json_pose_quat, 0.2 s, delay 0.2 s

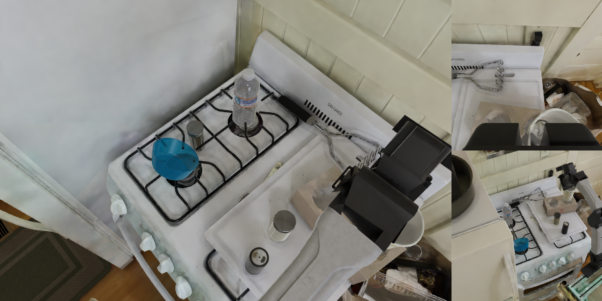R 457 -99 260, 62 -26 -74, -26 -96 11, 3. Camera 148 9 815, 38 27 -88, 58 -82 1
{"arm": {"position": [0.457, -0.099, 0.260], "rotation": [0.098, 0.927, -0.105, 0.346], "gripper": 0.003}}

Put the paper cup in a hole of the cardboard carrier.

{"arm": {"position": [0.457, -0.100, 0.250], "rotation": [0.099, 0.926, -0.106, 0.348], "gripper": 0.001}}
